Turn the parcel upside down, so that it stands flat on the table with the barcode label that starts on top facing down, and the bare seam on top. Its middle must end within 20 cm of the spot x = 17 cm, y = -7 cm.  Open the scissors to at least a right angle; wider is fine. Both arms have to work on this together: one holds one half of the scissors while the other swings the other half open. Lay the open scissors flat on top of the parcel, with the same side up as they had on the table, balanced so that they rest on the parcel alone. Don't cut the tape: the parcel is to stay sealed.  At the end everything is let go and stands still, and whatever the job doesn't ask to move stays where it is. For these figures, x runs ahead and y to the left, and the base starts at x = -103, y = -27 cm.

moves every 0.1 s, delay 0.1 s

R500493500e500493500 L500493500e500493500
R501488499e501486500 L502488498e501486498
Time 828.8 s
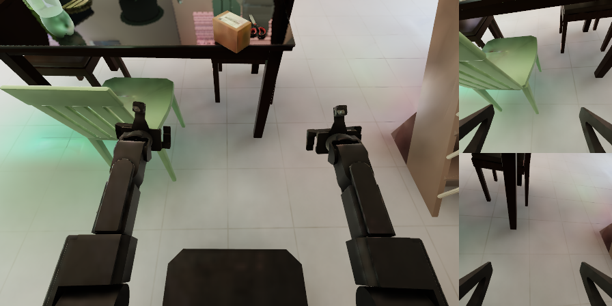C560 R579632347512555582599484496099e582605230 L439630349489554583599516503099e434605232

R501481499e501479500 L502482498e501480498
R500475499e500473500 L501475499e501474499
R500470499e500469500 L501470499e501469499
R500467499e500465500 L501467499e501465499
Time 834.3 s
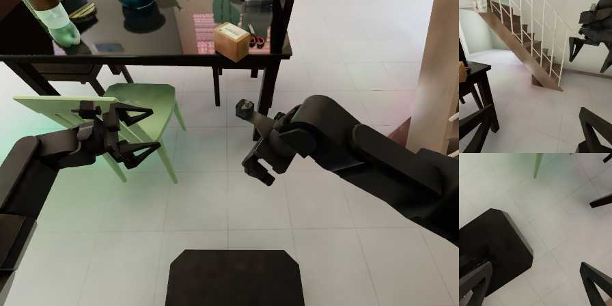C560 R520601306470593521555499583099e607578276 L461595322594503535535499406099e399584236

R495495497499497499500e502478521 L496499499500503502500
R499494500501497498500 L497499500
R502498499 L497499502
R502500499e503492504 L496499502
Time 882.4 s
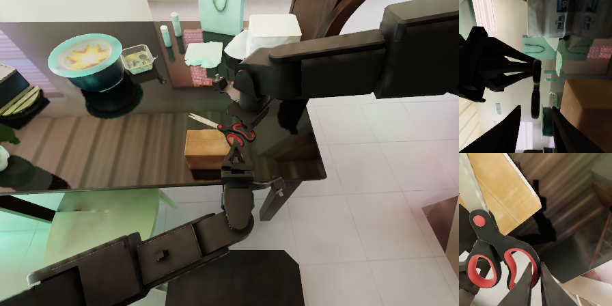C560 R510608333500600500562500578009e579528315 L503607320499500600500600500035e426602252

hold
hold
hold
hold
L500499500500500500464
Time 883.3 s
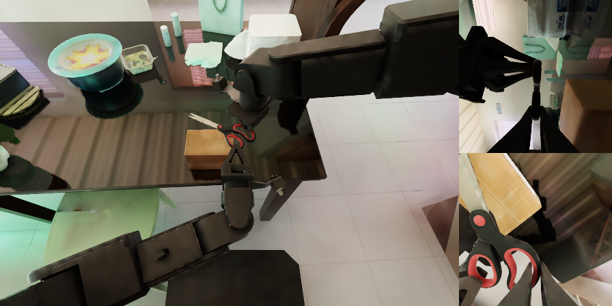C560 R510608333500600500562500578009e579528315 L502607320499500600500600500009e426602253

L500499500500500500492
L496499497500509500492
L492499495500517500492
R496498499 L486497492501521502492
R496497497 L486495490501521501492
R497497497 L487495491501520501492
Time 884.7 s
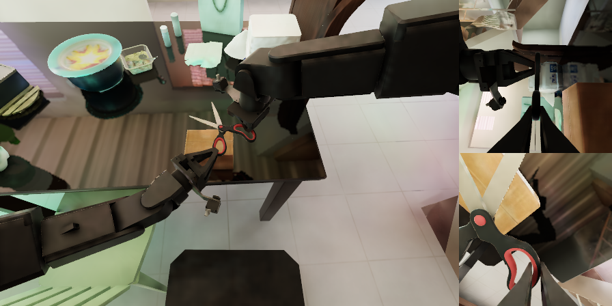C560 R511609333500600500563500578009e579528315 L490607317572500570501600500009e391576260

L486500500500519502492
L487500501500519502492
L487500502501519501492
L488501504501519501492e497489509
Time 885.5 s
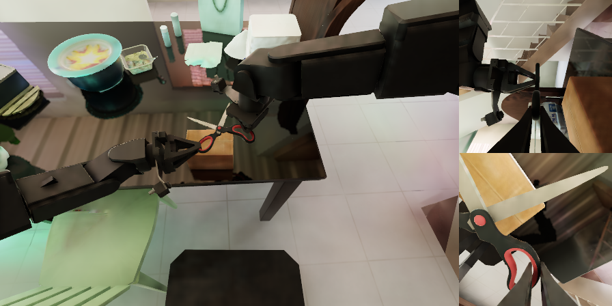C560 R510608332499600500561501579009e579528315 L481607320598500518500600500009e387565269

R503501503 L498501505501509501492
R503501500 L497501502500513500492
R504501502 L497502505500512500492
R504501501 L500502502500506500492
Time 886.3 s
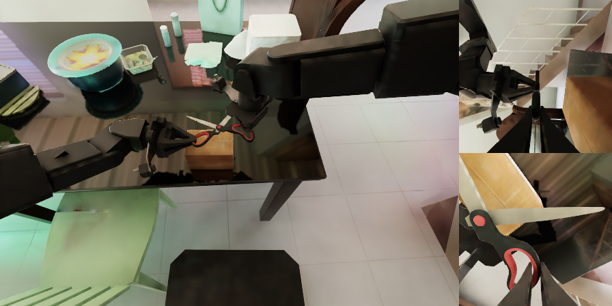C560 R510608333499600500562500579009e579528315 L478607324600500490500600500009e392564278

L500502501500504500492
L501502498
L500501496
L500501496
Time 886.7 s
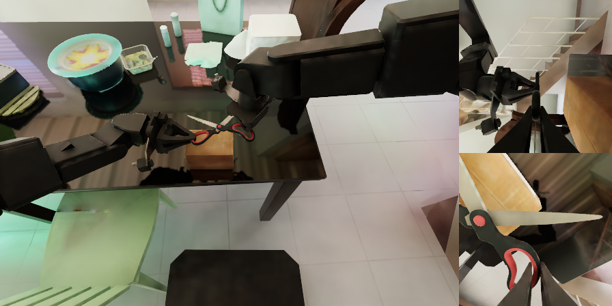C560 R510608333499600500562500578009e579528315 L477607325599500485500600500009e395564280

L500501496
L500501496
L500501496
L500500497
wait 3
L500499499500501500526
L500499499500501500526
L500499501500500501520
L499498502
L500498500
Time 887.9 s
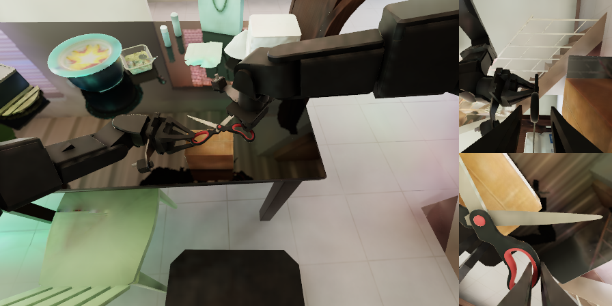C560 R510608333499600500562500578009e579528315 L477607325599500484500600500033e394564280

L501498500
L501498500
L490498502500498500500
L480498503500495500500
L473497504500493500500
L466497503500490500500
R494507500 L465498494499486500500
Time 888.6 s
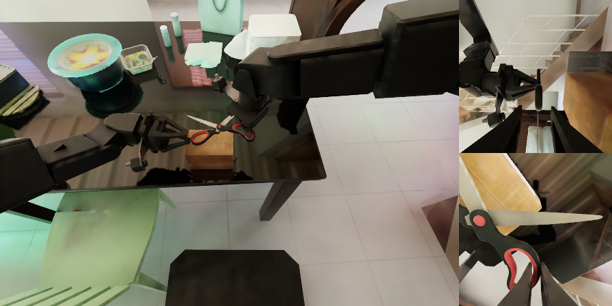C560 R510608333499600500562500578009e578528315 L472606326599501489500600502033e391562278

R489515500e484505503 L466496486499484500500
R485522500e479510504 L465494480499485500500
R483522497 L469493481499486500500
R488515498 L481495486499491500500
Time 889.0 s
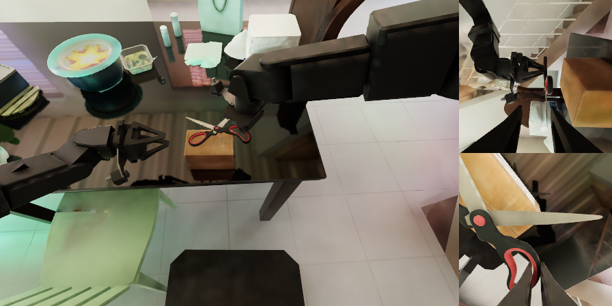C560 R507613334499600501563500578009e575530315 L459605323599500512500600501033e382558267

R494510499 L486495488499494500500
R496506500 L486494491500492499500
R495507499 L482496490500493500500
R494507497 L484499491499494501500
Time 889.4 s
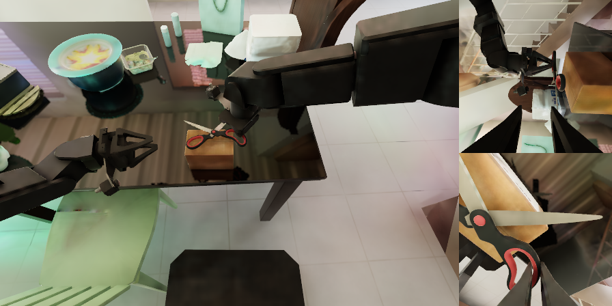C560 R506616335499600500563500577009e572532316 L454603320597499522501600501033e377555261

R495505498 L488498495500495501500
R496506498 L493497495
R496508499 L495499497
R496508498 L496499499
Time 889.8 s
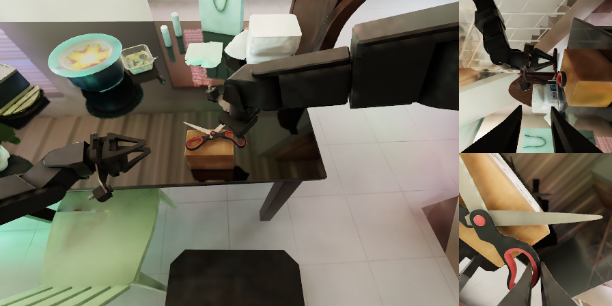C560 R505618335499600500563500578009e571534316 L450603317596500528500600501033e375553258

R496508497 L496499499
R496508498 L496499499
R496507498 L496499499
R496505497 L497499499
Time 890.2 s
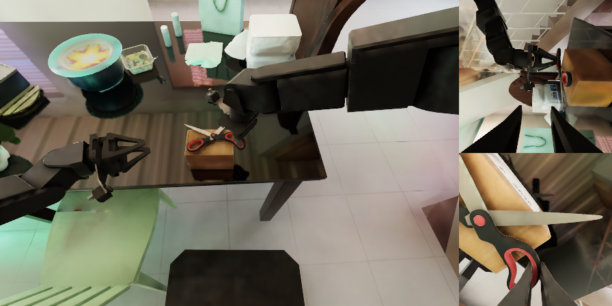C560 R505621335499600500563500577009e571535316 L450603317596500528500600501033e375553258

R496502498
R495501498
R495501498
R496501498
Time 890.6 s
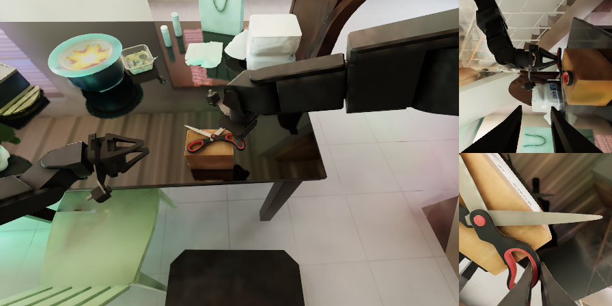C560 R505621335499600500563500578009e571536315 L450603317596500528500600501033e375552257

R497501498
hold
hold
hold
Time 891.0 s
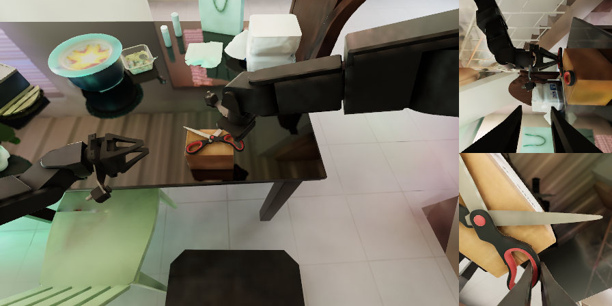C560 R504622334499600500563500578009e570536316 L450603317596500528500600501033e375552257

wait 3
R500502500
R500504500
R500500500
R500500500
hold
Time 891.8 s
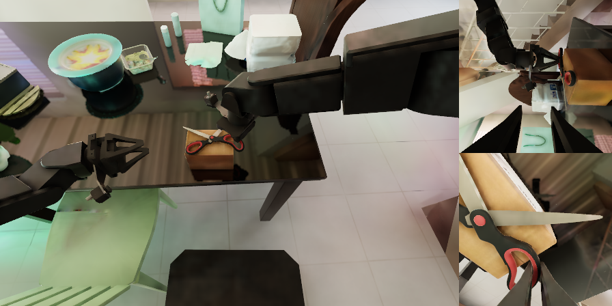C560 R504622334499600500562500578009e570536316 L450603317596500528500600501033e375552257

hold
R500500500500500500514
R500500500500500500509
R500500500500500500507
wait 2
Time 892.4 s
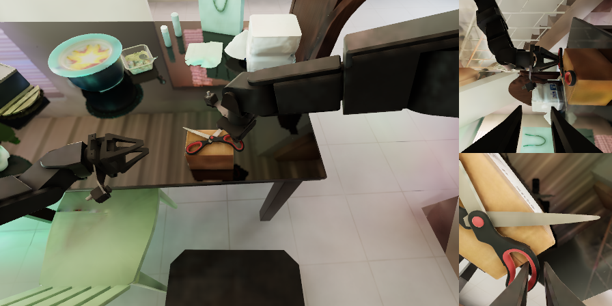C560 R504622335499600501562500578017e570536316 L450603317596500528500600501033e375552257

hold
R500495499
R500491499
R500488500
R500484500
R500479501
R501474504
R503466506502501502500
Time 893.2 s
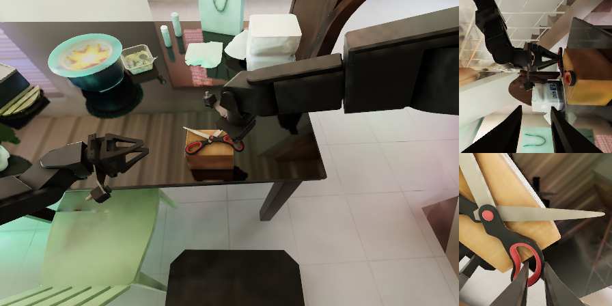C560 R504620333500600500562500579017e570535316 L450603317596500528500600501033e375552257

R504460505502501503500
R512453505506501508500
R520449507510501512500
R520465504506501508500
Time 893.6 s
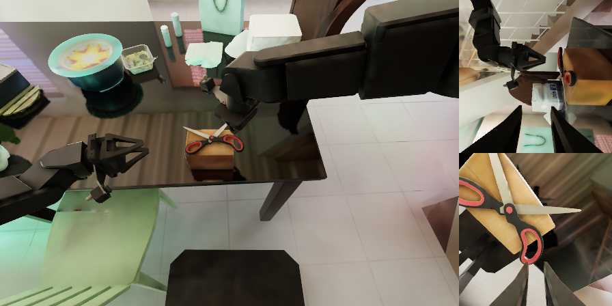C560 R502609333495600503561501579017e573529316 L450603317596500528500600501033e375552257

R511482502503501502500e519495495
R501492502
R499493499
R500496498
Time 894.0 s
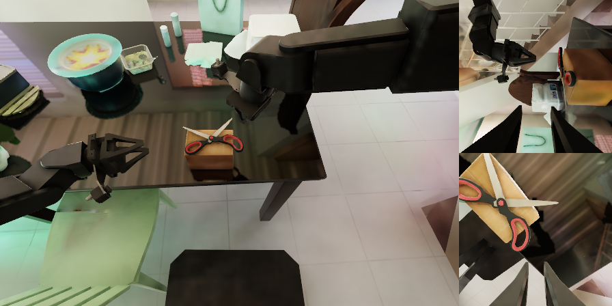C560 R508601335489599510562499578017e583526314 L450603317596500528500600501033e375552257

R500496498
R501496500
R502497500
R502498500
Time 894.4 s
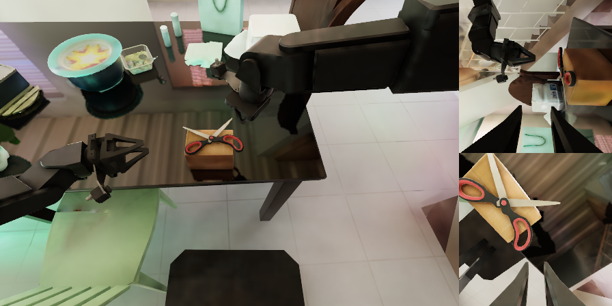C560 R507601334489599510562499579017e583526314 L450603317596500528500600501033e375552257

R501498500
hold
hold
hold
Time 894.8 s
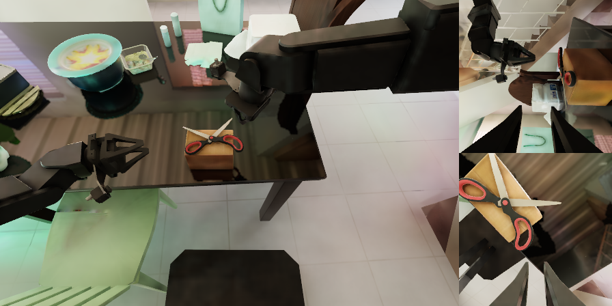C560 R507600334489599510562500579017e583526314 L450603317596500528500600501033e375552257

hold
hold
hold
hold
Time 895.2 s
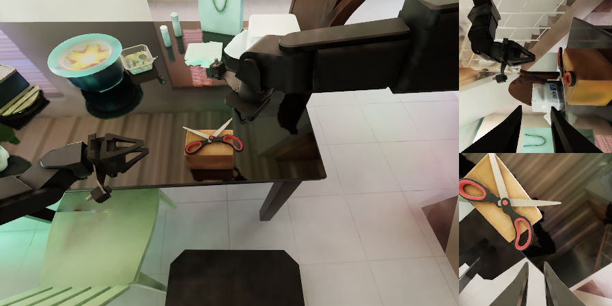C560 R507600334489599510562500579017e583526314 L450603317596500528500600501033e375552257

hold
hold
hold
hold
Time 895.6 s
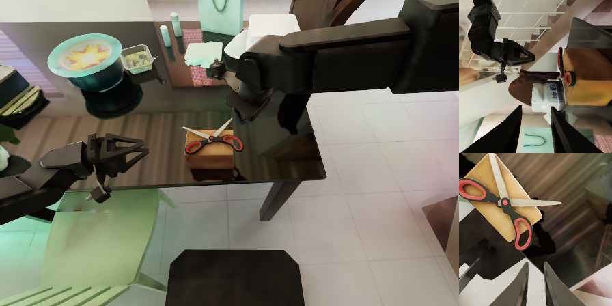C560 R507600334489599510562500579017e583526314 L450603317596500528500600501033e375552257

hold
hold
hold
hold
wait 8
done
